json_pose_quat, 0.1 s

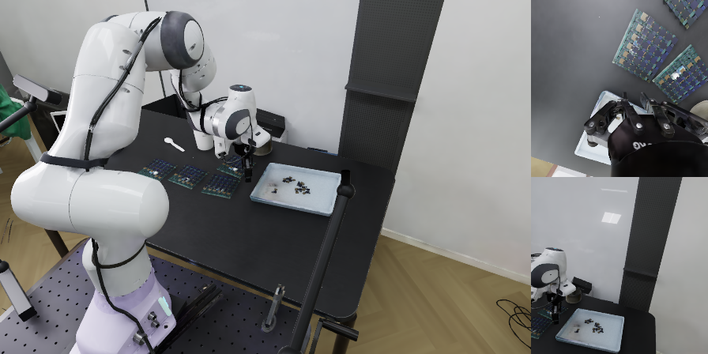R 607 18 55, 1 -2 -100, 85 52 0, 34. Camera -285 -437 862, 71 31 -63, 39 -92 -1
{"arm": {"position": [0.607, 0.018, 0.055], "rotation": [0.007, 0.489, 0.872, -0.006], "gripper": 0.034}}

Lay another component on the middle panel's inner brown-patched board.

{"arm": {"position": [0.617, -0.054, 0.047], "rotation": [-0.002, 0.620, 0.785, -0.001], "gripper": 0.035}}
